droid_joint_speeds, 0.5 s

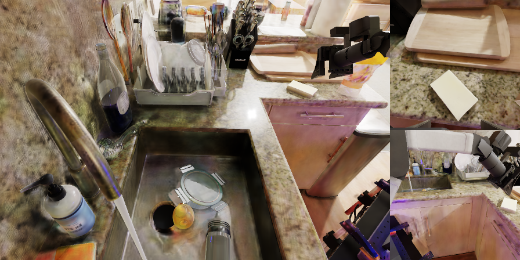R joints -24 123 118 -35 4 3, 519 -238 113, 67 -37 -64, -48 -88 0, 74. Camera 218 612 488, 59 -44 -68, -58 -82 4

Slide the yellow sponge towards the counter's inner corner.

[0.00, 0.00, 0.00, 0.00, 0.00, 0.00, 0.01]
